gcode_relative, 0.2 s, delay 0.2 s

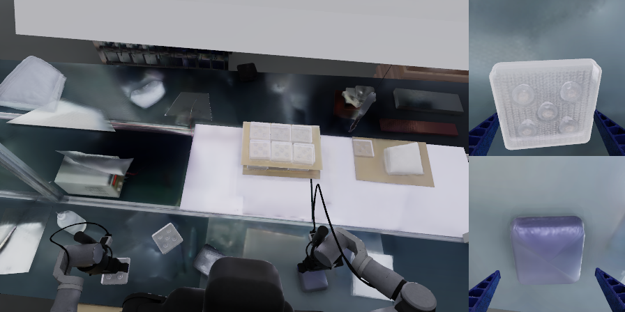R 246 -327 91, -4 -1 -100, 23 -97 0, 103. L 167 486 41, 1 -9 -100, 12 -99 9, 101. Camera 25 0 1352, 49 3 -87, 9 -100 2

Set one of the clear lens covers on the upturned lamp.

T2 G91 G1 X2.0 Y-27.6 Z2.4 A0.0 B0.0 C-2.3 S95.6
